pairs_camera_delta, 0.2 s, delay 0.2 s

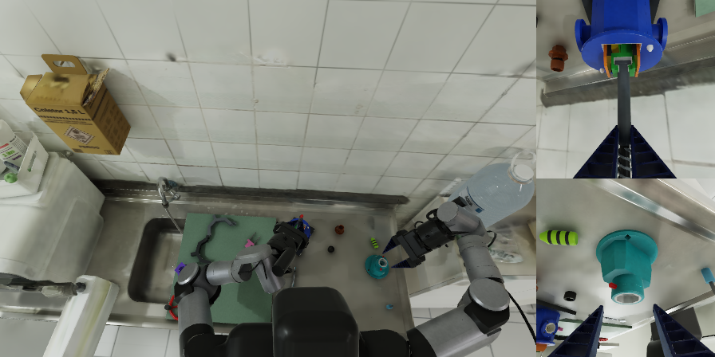R 444 294 1061, -46 59 66, 41 80 -43, 54. L 113 161 1046, 40 -27 88, -85 -46 25, 14. Camera 1170, -1 -48 -88

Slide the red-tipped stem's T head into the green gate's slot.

R: position x=+0 y=+0 z=+0 grip=+1 | L: position x=+1 y=-2 z=+1 rotation rx=+0.0 ry=+0.0 rz=+0.1 grip=+13
